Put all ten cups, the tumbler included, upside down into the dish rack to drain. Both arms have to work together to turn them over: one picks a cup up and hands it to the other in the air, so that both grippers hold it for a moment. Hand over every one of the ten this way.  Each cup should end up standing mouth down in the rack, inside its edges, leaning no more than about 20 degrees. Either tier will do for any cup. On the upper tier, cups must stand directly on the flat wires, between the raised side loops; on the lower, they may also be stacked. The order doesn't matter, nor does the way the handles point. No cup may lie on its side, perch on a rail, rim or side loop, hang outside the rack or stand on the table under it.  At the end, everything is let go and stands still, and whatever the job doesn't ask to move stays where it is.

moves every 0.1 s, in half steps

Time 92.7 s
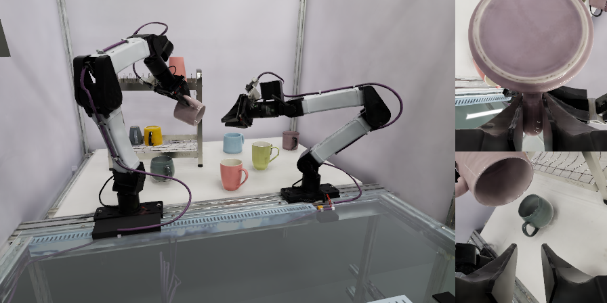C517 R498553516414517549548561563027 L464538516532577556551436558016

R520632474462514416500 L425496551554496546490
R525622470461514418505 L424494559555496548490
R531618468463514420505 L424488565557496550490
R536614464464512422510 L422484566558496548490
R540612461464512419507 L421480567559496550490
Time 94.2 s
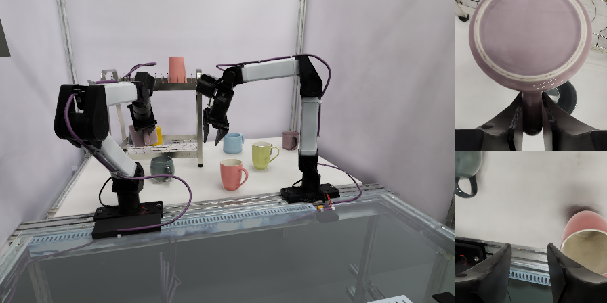C517 R486572508469589533594525522039 L422565517474556579593491537016

R584552452472500441500 L457426562558498528490
R578546454474500444500 L460428559555498525490
R578544457475500446500 L464430551553498522490
R578542460476498447500 L471424551552498518490
R579540461479498450500 L477422549551498513490
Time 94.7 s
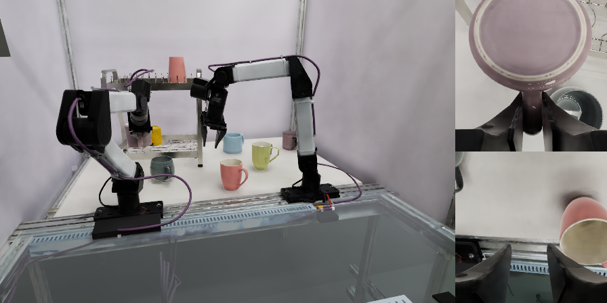C517 R486574506478594527597517518039 L417567519470548583594501534016

R580538463480498452500 L479422547550498512490
R578536464480498452500 L479422547550498512490
R576534464480498452500 L477426546550498512490
R577534465481498454500 L483424544547498509490
R578532467484498457500 L489420541548498506490
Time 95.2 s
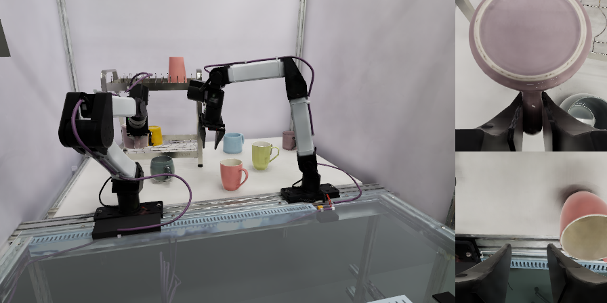C517 R486576505483596524598513516039 L414569520467544584594507534016

R581530467485498458500 L495416542548500503490
R579528468485496461500 L496416541547500501490
R578526470485496461500 L496418541546498500490
R575526472486496463500 L497420538543498499490
R570524476490496465500 L497422538543498499490
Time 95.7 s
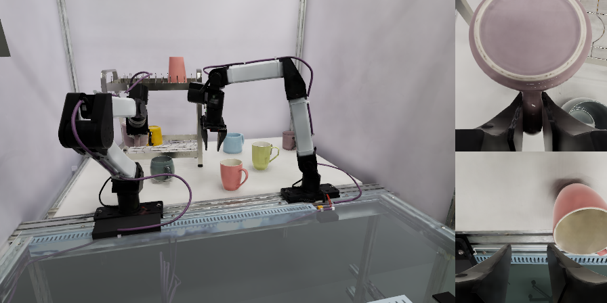C517 R488577503489597520598508516039 L413567521467540585594506534016

R562518482492496471500 L497426535540498499490
R553510486494496477500 L498432532537498499490
R543506489496498482500 L499438531533500500490
R529502492497498487500 L498444527528500501490
R518500496499498493500 L500452523524500499490
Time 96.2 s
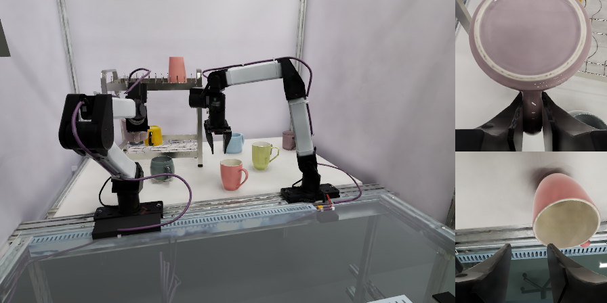C517 R495579501499599517599499516039 L413563523466532588594503535016

R509496498 L502460519520500500490
L501468514516500500490
L501476512512500499490
R497498502 L501486507507500499490
R496498501 L502494503
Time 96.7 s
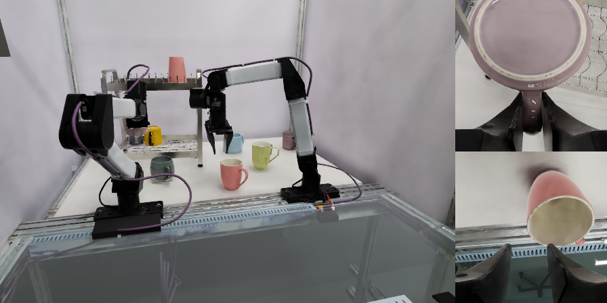C517 R496579501500599517598497517039 L413558525466525591594500535016

R496496501
R496498501
R497498502 L499504498
R497498502 L499504498
L500504500
L503504500
L503504500
L502504499
L502504499
R497506502 L498494514506504501490
R497514502 L495486529514506502490
R497534502 L484492551520506502490
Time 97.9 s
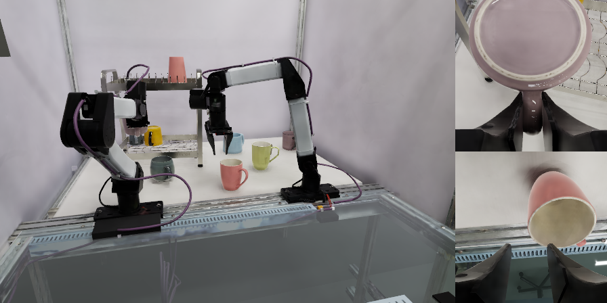C517 R496581501500599517598497517039 L412558527466524591594499535016

R495548504 L472498565524506504490
R495554504 L462514571521506507490
R491552505 L460520572519506508490
R488536504 L477500551519508508490
R487530505 L482486555519508505490
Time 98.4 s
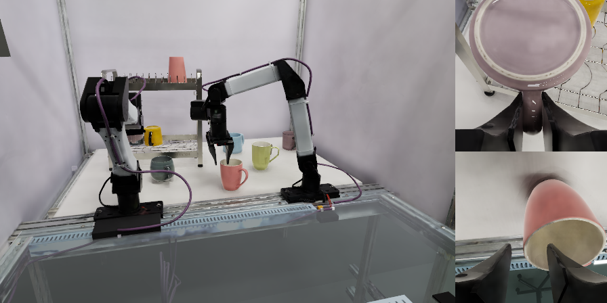C517 R496590501501599516598496517039 L404568538464523591593500537016

R488530504 L482478558519506505490
R492528503 L474486571515504503490
R494526502 L471498573508504504490
R492516503501500502488 L474488577507504502490
R494510502500500500488 L475474581512506503490
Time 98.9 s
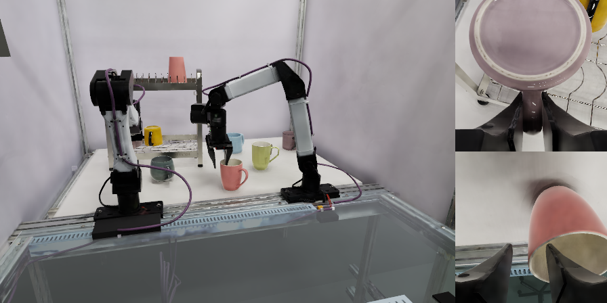C517 R495593501499599517598498517032 L399578547464528589593500537016

R497510502500500497491 L478474576511504501490
R498508501 L481484563507504499490
R500508503 L489484544506504501490
R500508503 L493488531503504498490
R500508503 L497488525502504499490
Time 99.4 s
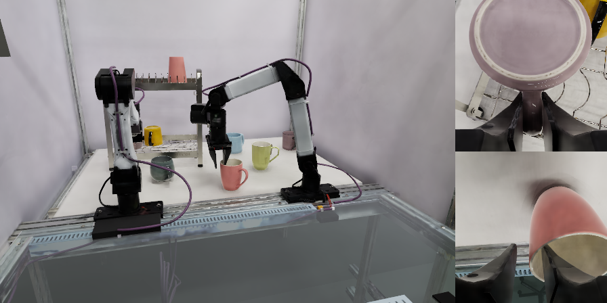C517 R495593501499599517598498517028 L397582554465532588593500537016

R500508503 L499488524500504497490
R498504501 L499492521498504497490
L498494517
R498496501501500502472 L497496515491502495490
R498496501501500502472 L495498517487502493490
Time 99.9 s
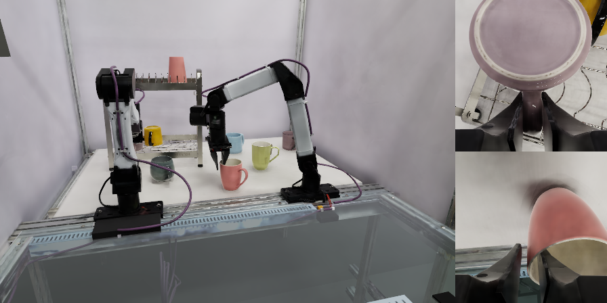C517 R496595501501599517598496518011 L397584556466536587593501536016

R498496501501500502482 L494498518483502491490
R497498500 L493498513481502489490
R496498501 L493502508479502489490
R496498501 L497502502483502491490
R496498501 L501500502488502491490
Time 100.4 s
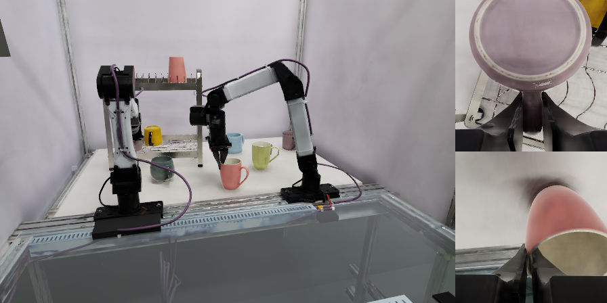C517 R496594501501599517598496518004 L395585558467546583593502536016

R496498501 L503498500495502494490
R497498500 L502494503498502494490
R497498500 L501488507
R497498500 L501486507
R497498500 L499486508
